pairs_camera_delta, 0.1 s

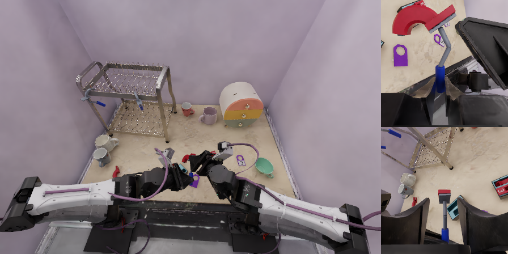R 26 128 624, -36 -56 74, 79 24 56, 49. L -5 215 620, 71 -16 69, 64 -27 -72, 15. Camera 801, -1 -63 -78

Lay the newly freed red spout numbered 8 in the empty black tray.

R: position x=-7 y=-11 z=+4 rotation rx=+1.1 ry=-1.2 rz=-0.2 grip=+1 | L: position x=+0 y=+0 z=+0 rotation rx=+0.0 ry=-0.1 rz=+0.1 grip=-15
